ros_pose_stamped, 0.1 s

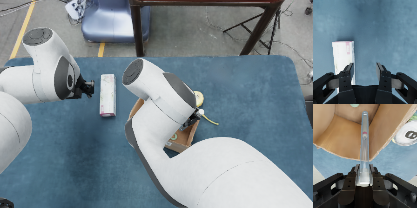R 507 -150 205, 2 -58 -81, 100 5 -1, 19. L 587 270 149, 0 -1 -100, -10 100 -1, 43. Camera 257 -17 873, 39 0 -92, 3 -100 1
right_pose: {position: {x: 0.5072, y: -0.1501, z: 0.2052}, orientation: {x: 0.656, y: 0.690, z: -0.216, w: 0.218}}
right_gripper: {position: 0.0186}
left_pose: {position: {x: 0.5874, y: 0.2701, z: 0.1486}, orientation: {x: 0.049, y: -0.999, z: 0.003, w: 0.002}}
left_gripper: {position: 0.0426}

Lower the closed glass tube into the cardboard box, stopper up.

right_pose: {position: {x: 0.5035, y: -0.1519, z: 0.1978}, orientation: {x: 0.657, y: 0.691, z: -0.211, w: 0.215}}
right_gripper: {position: 0.0000}
left_pose: {position: {x: 0.5867, y: 0.2696, z: 0.1493}, orientation: {x: 0.049, y: -0.999, z: 0.003, w: 0.002}}
left_gripper: {position: 0.0427}
